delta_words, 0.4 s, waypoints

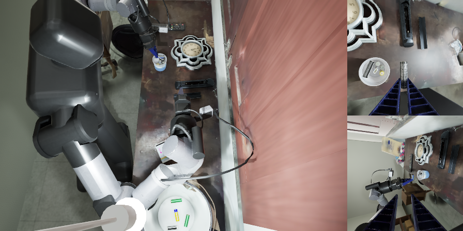R 32 769 409, 7 36 93, 7 93 -36, 28. L -84 945 717, 41 86 -31, 1 -35 -94, 13. Camera 1117, 0 93 38, 100 0 0

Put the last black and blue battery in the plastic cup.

R right 0 open 1 L left 18 down 35 away 39 tipaway 8 cw 1 tipleft 1 close 13
